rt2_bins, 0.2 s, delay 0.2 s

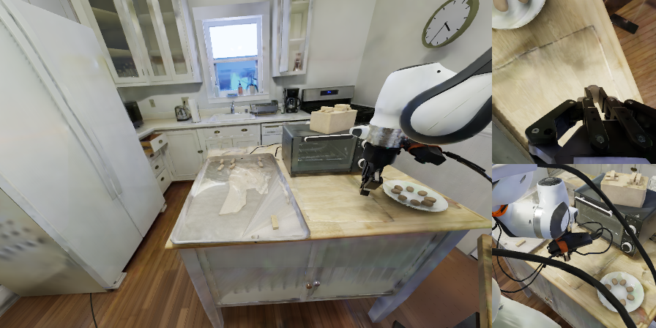R 378 -57 92, 2 -1 -100, -41 91 -2, 15. Camera 298 483 428, 71 -53 -47, -63 -78 -7

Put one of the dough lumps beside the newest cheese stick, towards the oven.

0 139 148 128 129 128 140 255
